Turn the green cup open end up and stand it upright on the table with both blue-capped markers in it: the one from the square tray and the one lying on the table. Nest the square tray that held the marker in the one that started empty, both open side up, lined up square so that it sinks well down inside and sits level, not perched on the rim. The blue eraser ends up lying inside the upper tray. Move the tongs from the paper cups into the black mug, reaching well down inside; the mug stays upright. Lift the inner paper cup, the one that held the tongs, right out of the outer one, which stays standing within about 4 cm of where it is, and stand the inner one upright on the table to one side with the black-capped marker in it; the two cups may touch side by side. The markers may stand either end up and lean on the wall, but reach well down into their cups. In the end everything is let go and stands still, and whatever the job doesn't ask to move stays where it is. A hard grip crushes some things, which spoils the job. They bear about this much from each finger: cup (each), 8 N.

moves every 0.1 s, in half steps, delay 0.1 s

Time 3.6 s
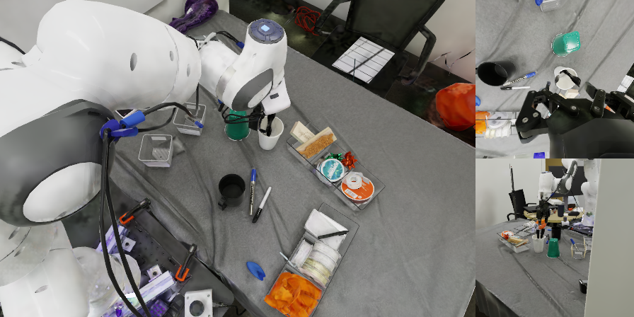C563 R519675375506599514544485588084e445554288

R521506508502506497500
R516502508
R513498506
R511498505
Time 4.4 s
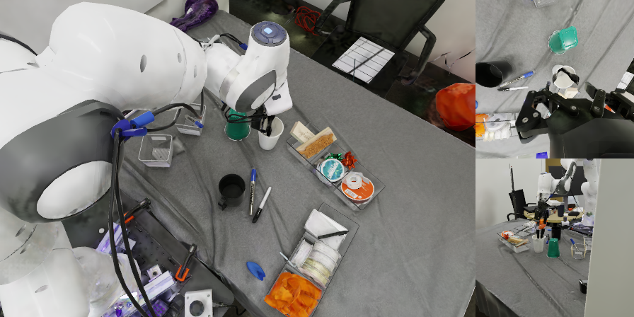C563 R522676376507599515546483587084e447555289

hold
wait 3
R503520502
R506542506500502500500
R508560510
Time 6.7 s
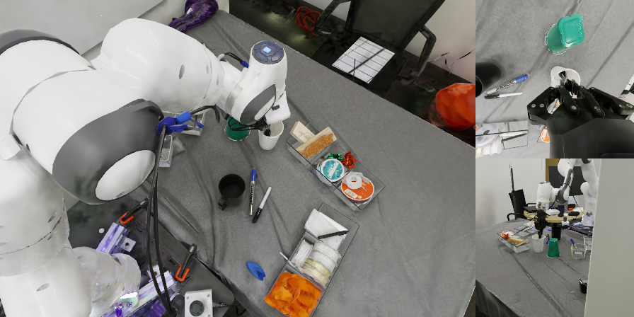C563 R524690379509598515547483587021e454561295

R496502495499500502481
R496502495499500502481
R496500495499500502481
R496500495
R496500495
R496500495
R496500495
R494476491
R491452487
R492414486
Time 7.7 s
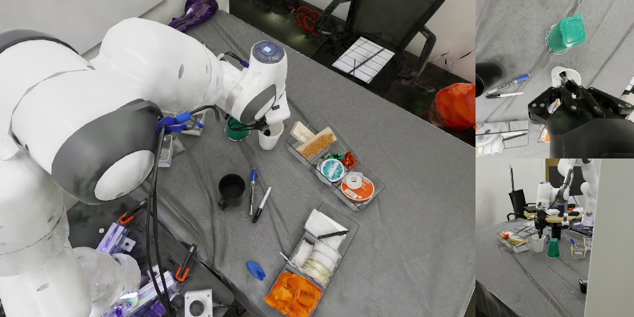C563 R523689378508599514547484587019e453561295

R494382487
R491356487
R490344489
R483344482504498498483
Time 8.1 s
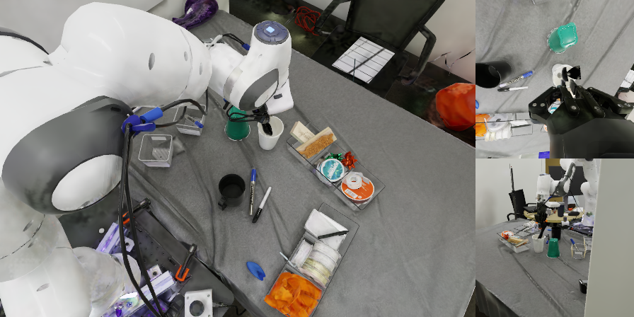C563 R523675376507599513549485586011e447555290

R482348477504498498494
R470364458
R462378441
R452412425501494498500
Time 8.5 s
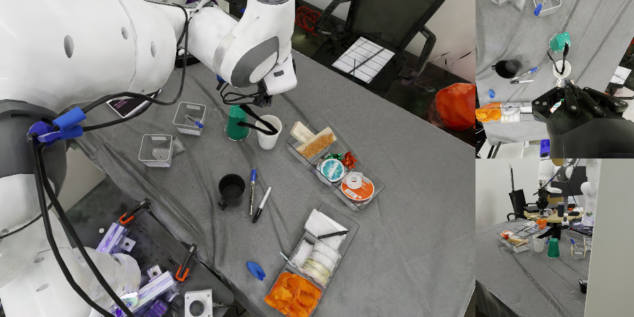C563 R520653372508599513549485586000e436549282

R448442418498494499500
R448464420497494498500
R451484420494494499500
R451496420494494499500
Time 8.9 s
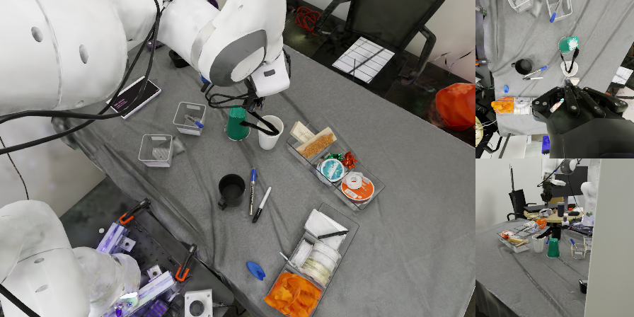C563 R513644360507599510548488587000e425544273

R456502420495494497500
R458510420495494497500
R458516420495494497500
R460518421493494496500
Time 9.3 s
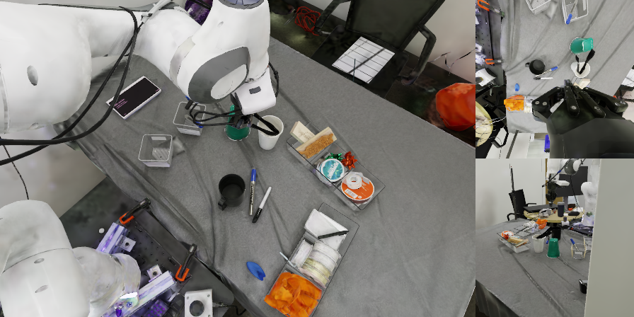C563 R505647348505600506547493588000e417543267

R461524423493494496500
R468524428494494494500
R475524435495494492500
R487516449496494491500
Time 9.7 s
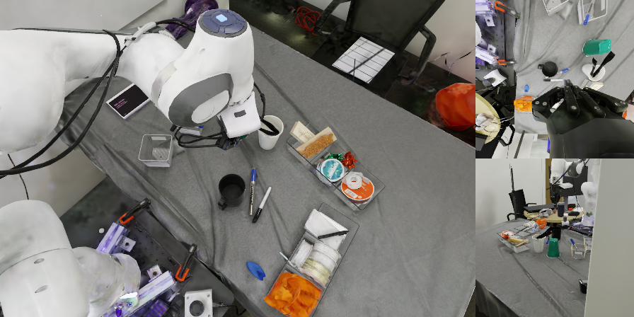C563 R497652336502600501547498588000e410543263

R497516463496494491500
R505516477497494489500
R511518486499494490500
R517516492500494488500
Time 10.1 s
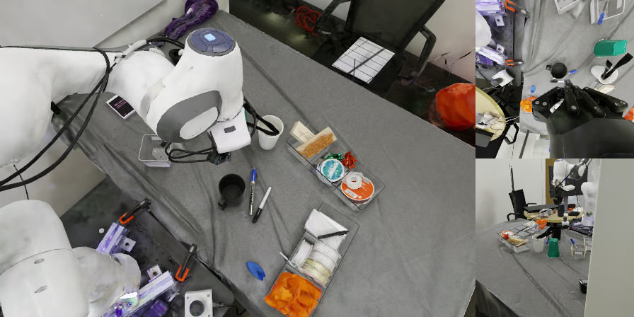C563 R492657329502600497546502589000e406543260

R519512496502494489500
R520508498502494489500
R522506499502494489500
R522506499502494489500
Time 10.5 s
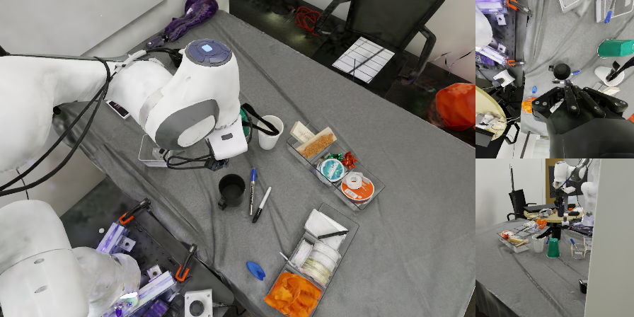C563 R491660327501600496545503589000e406543260

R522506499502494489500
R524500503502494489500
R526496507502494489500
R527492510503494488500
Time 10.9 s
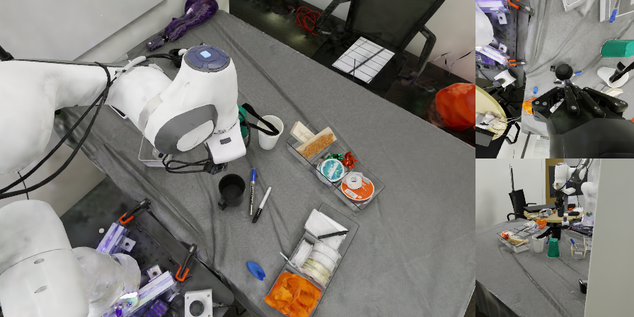C563 R490662326501600495545504589000e406543260

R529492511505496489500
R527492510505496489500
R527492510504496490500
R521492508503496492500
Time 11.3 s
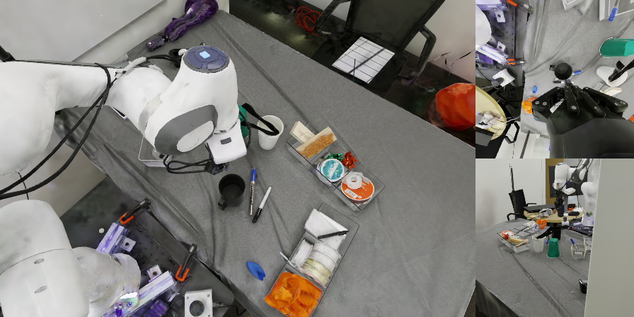C563 R491662326503600496545502589000e406543260

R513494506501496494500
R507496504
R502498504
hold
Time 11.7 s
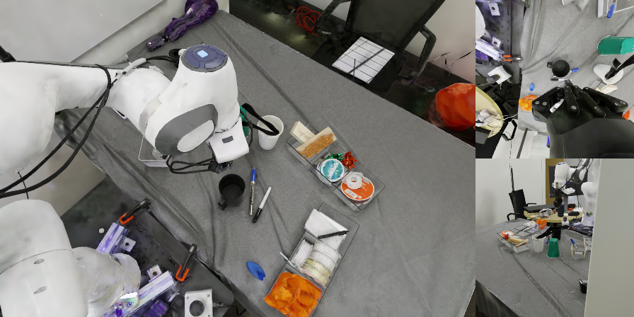C563 R494661327506600497543500590000e406543260

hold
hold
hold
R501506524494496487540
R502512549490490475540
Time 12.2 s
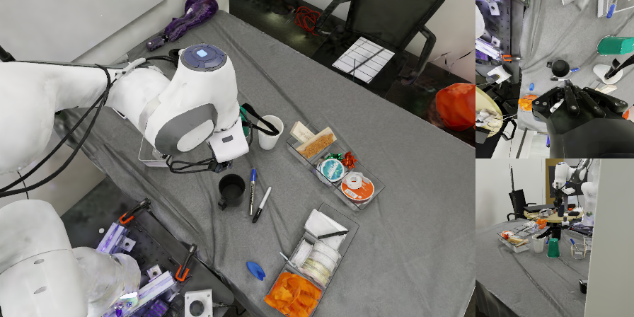C563 R494661327507600497542500591001e406543261

R500520575488488466540
R495528591488488466540
R497530583491492473540
R503532585493494474540
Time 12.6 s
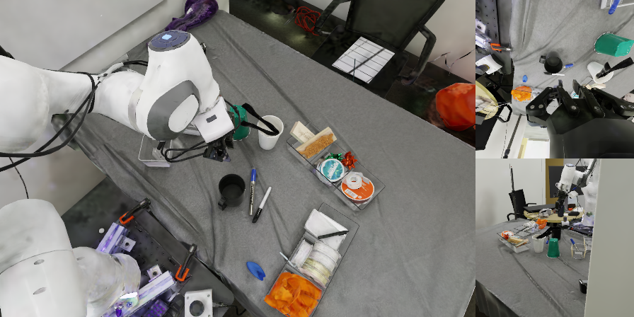C563 R493662337526596491534499594034e406543264

R511530592493494474540
R514528591495494478536
R511530599495494478526
R512532605496494476517
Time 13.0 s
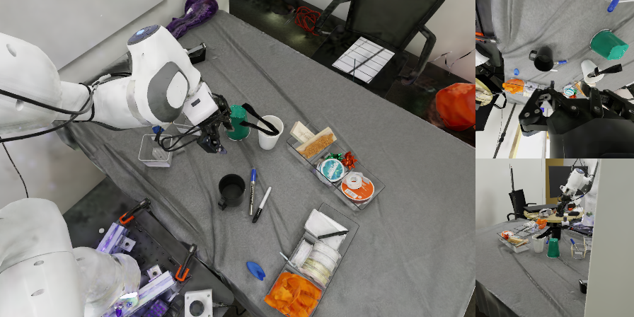C563 R493665347541590488528499596071e411544271

R512532597495494478508
R512532597492496479500
R513532600492496476500
R513530596492498476500
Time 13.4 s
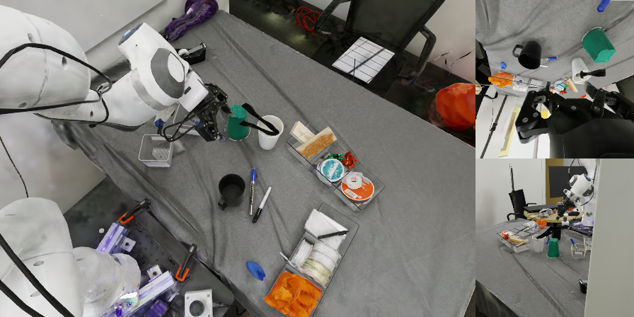C563 R494668360555583489521499598084e421545278

R511534595493498477500
R510534589492498479500
R511534580493498481500
R509530569495500482500
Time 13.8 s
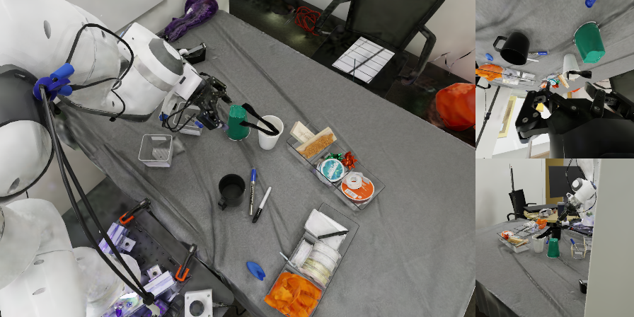C563 R496670372566574489515501599084e431549286

R508526552496502488500
R512526541496502488500
R517524530495502485500
R518522523495502485500
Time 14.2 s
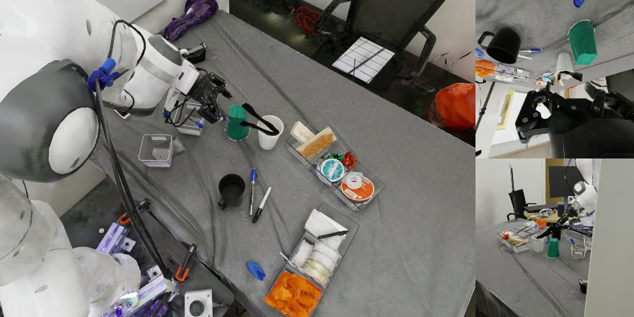C563 R496673379571570489513502599084e438553293

R518524521495502485500
R516524520495502485500
R516522520497502486500
R516522520497500486500
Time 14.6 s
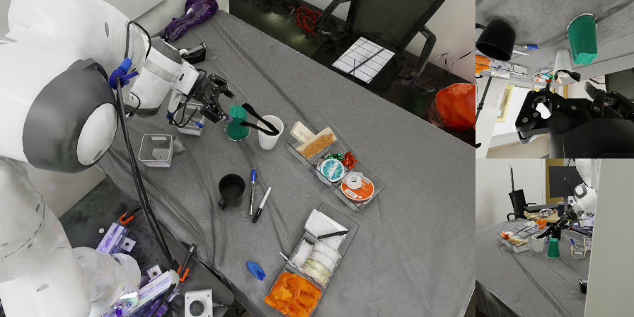C563 R499675381576565490511504599084e440555296

R512518515497502489500
R510516511498504492500
R507512507499506494500
R506510506500506496500
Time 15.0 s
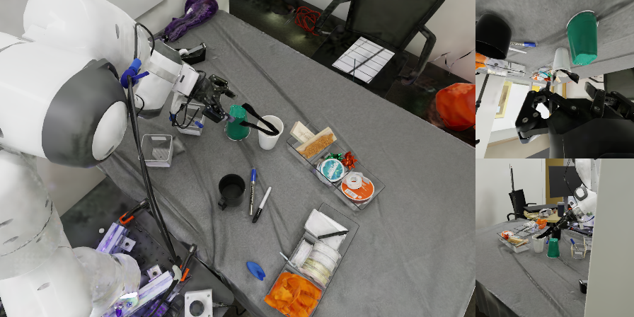C563 R500676382578562490509504599084e442557298

R504508505500506496500
R504508505500504496500
R502508504
R502508504
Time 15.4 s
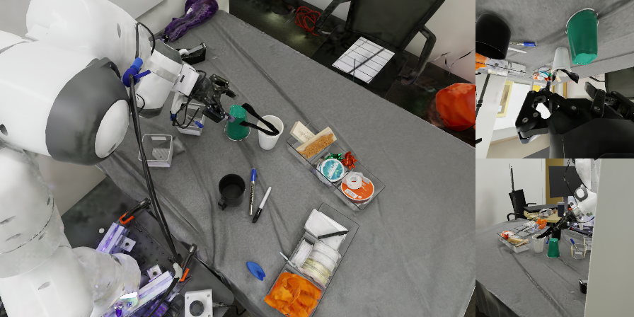C563 R500677383579561489511504599084e442558299

R502504501
hold
hold
hold
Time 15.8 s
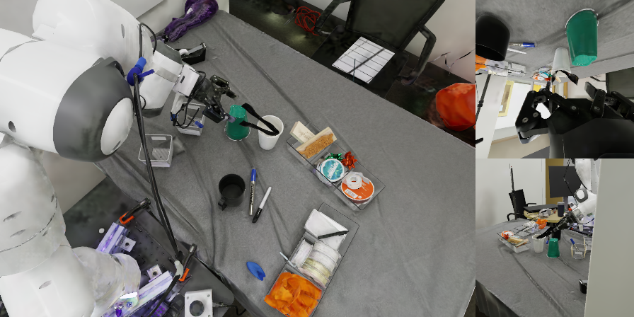C563 R500678383579560489511504599084e443559301

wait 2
R512508496
R526520493
R537530490
R540538492502498501500
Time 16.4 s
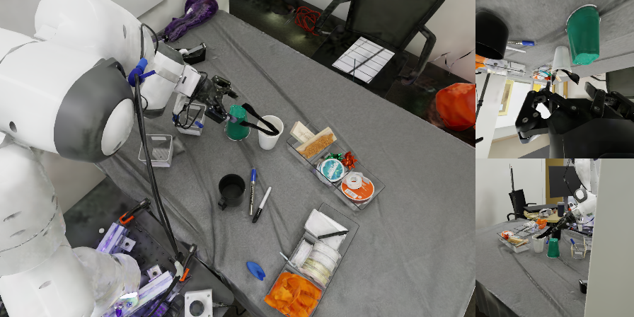C563 R503678382580559488511504599084e443559301

R527534498
R524534503504498505500
R520530506506498506500
R520528506505498508500
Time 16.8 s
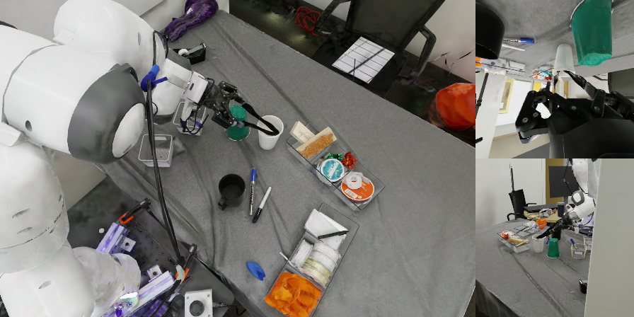C563 R507681381581557488512504599084e446561302

R518526504505498508500
R517524503503498507500
R516524505503498507500
R514526504505498508500
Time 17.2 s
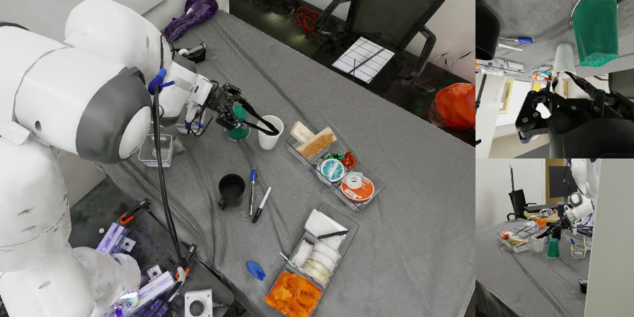C563 R510683380581557488512504599084e447562303

R516526505505498508500
R512522503505498508500
R507518504503498507500
R502514504503498507500
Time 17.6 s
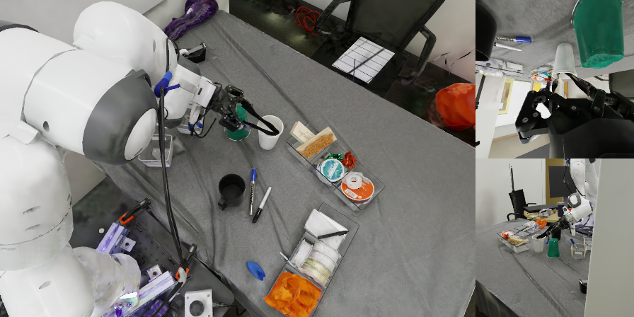C563 R512685380581557488512504599084e449563303

R500512504503498507500
R500512504503498507500
R500512504503498507500
R501510503503498507500
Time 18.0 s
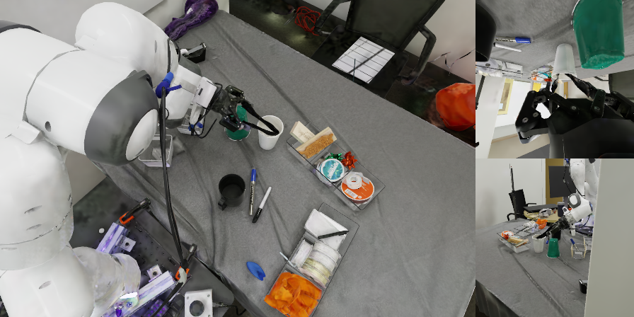C563 R512686381581558489511504599084e449563303

R501508503
R501504503
hold
hold
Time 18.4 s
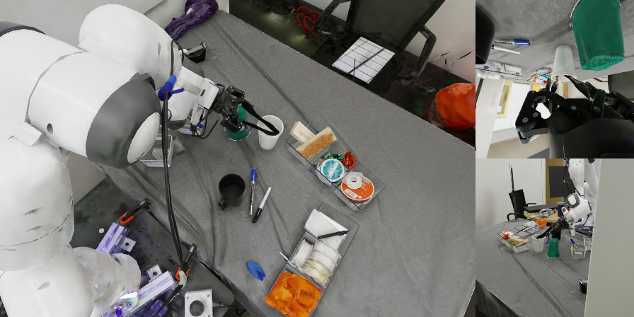C563 R513687381579560490511503599084e450564303

hold
hold
hold
hold
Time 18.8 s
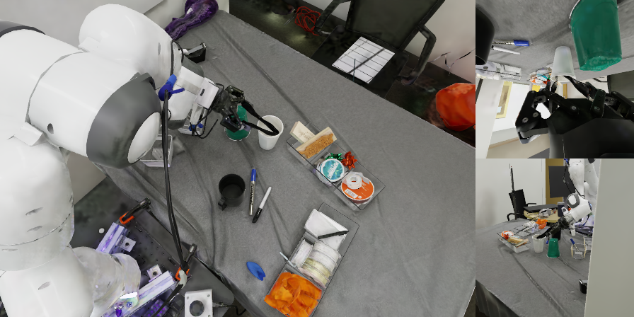C563 R512687381579560490511502599084e450564303

hold
R494494499498500499484
R488490500498500499484
R486488500498500499470
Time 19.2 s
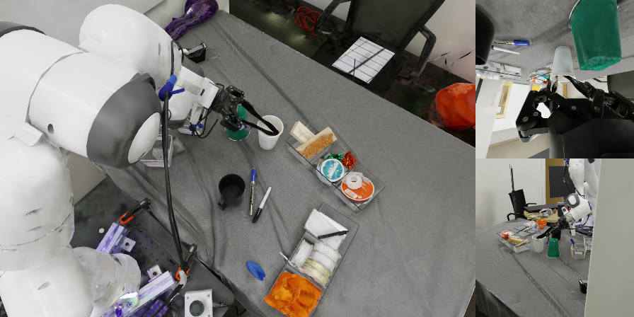C563 R512687381579560490510502599076e450564303

R486486496498502499481
R490486494498502499468
R492486490498504499475
R494486487498504499469
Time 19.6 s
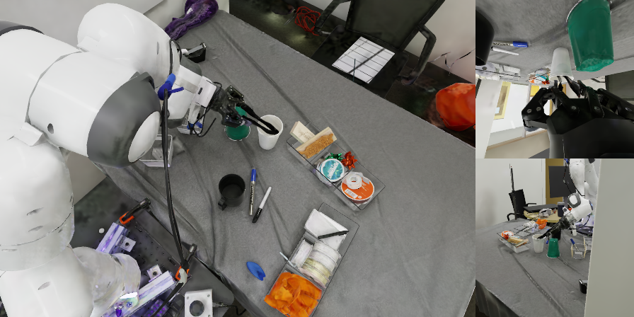C563 R511687383579561492509502600046e450563303

R495486485498504499478
R496488483498504499487
R496488483
R496488483
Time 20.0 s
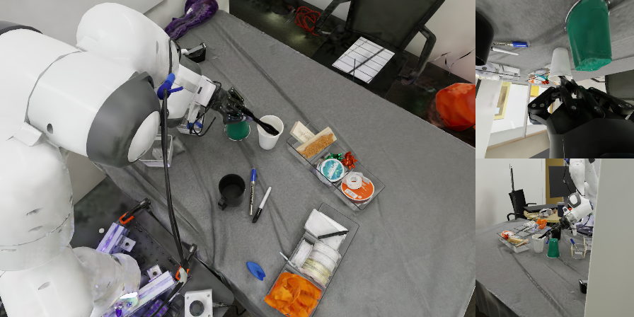C563 R510686383579561492509502600020e449563303

R497488486
R497490489
R498492492
R498496496
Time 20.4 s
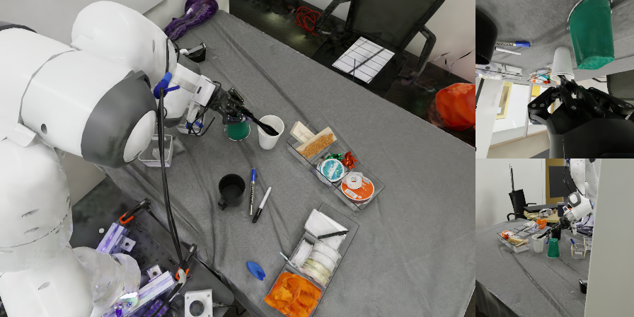C563 R510685381579561490511502599020e449562302

hold
hold
R501502503498500499480
R501502503500500500480
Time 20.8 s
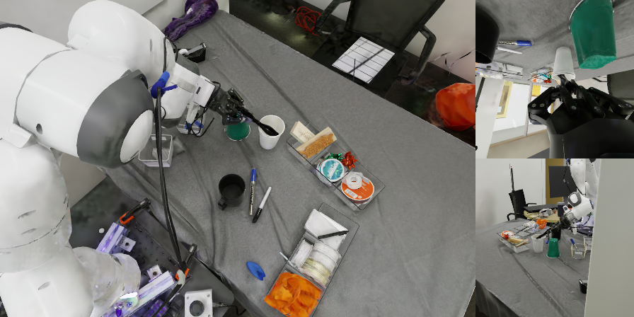C563 R510685381579560490511503599020e448562302

R500502504500500500480
R500502504
R500502504
R501502503
hold
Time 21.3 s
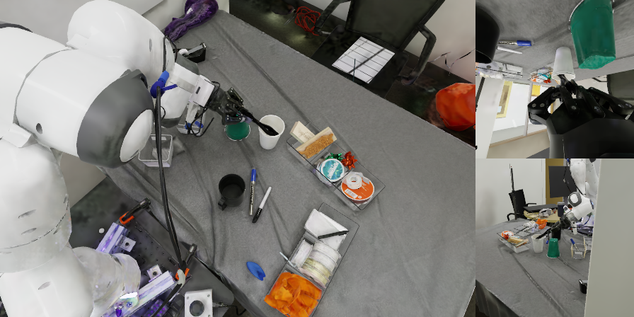C563 R510685381579560490511503599019e448562302

R503502502
R503502502
R502502504
R502502504
R501502503
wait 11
R492474502
R483450504
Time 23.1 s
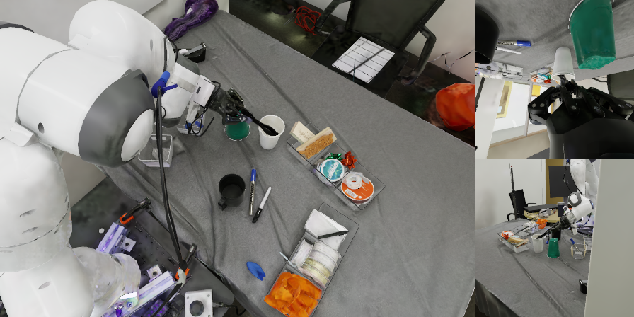C563 R510685381579560490511503599019e448562302

R469412504
R458378502
R456368491503502507490
R457372475505506515490
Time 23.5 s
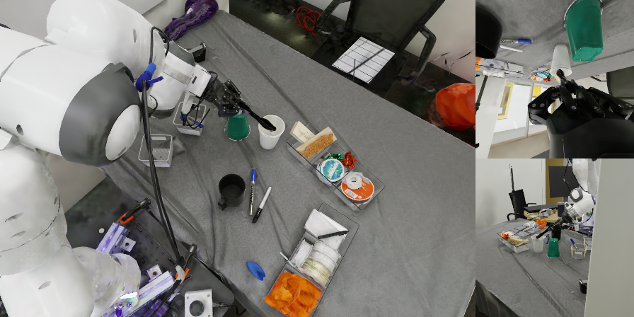C563 R506676384578562489512502599019e444558299

R465404440507508523490
R472434414510508530490
R481460403511506528490
R485472392511506528490
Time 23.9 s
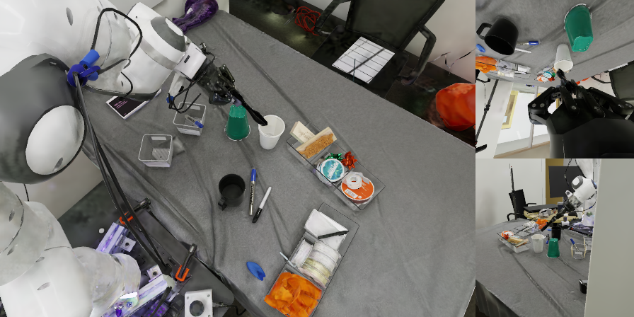C563 R501662379568572487519501598019e433551290

R483478388511508528490
R484480391510508525490
R485480389510508525490
R484480386512508526490
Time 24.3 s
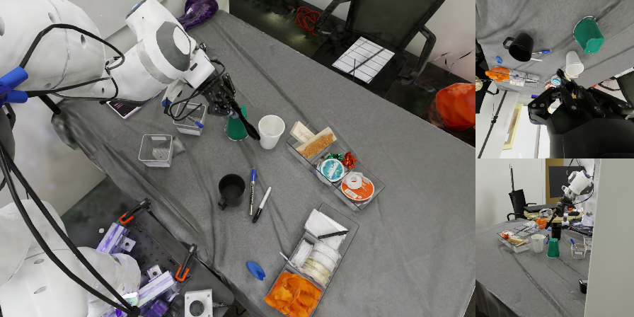C563 R499660366554583486525500597019e424546280

R485482392511508524490
R486482390513508525490
R485486389513508525490
R486488394512508522490
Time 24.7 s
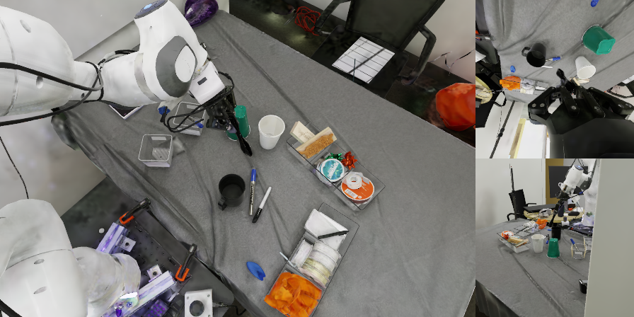C563 R497658352538592487531500595019e414544272

R485492401512508522490
R481496410512508519490
R480498419510506518490
R482498427507506516490
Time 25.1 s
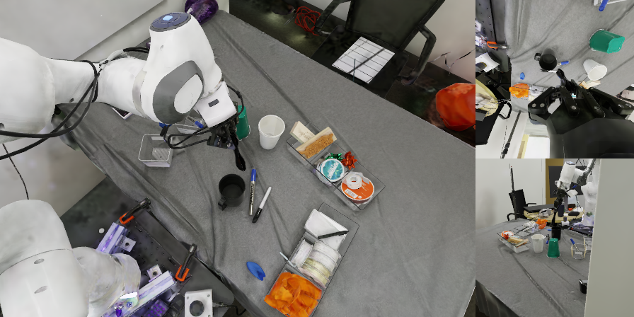C563 R496657340525597491537499593019e408543265

R482498442503504511490
R483506452503504511490
R483512459501504513490
R483514463503504514490
